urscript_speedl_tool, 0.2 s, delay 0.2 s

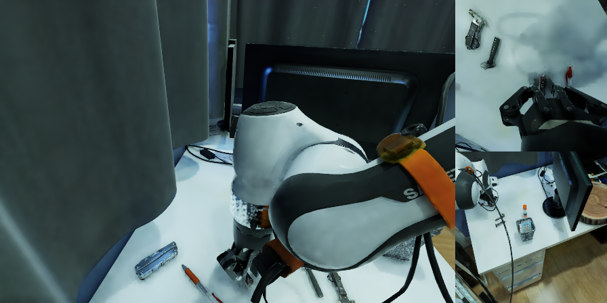R 56 424 277, 0 100 0, -83 0 -56, 32. Camera 448, 2 47 88, 100 -4 0

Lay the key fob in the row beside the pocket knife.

speedl(in_tool([0.003, -0.006, -0.081, -0.01, 0.00, 0.02]), a=5)
rq_move(163)
